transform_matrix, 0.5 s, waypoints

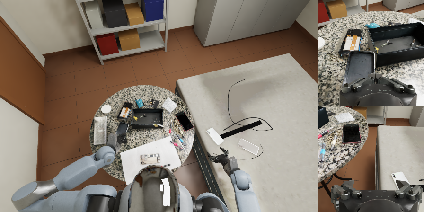R 366 -365 43, 71 26 -65, 36 -93 3, 95. L 424 245 96, 69 -13 -71, -18 -98 0, 3. Camera 10 -14 1235, 49 3 -87, 7 -100 0
right matrix: 0.599 0.363 0.714 0.366 0.255 -0.931 0.260 -0.365 0.759 0.026 -0.650 0.043; gripper: 0.095
left matrix: 0.698 -0.180 0.693 0.424 -0.126 -0.984 -0.129 0.245 0.705 0.003 -0.709 0.096; gripper: 0.003

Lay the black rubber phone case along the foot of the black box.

right matrix: 0.634 0.467 0.616 0.441 0.353 -0.884 0.306 -0.400 0.688 0.023 -0.725 -0.040
left matrix: 0.494 -0.718 0.491 0.387 -0.510 -0.696 -0.505 0.153 0.704 -0.001 -0.710 0.136; gripper: 0.000
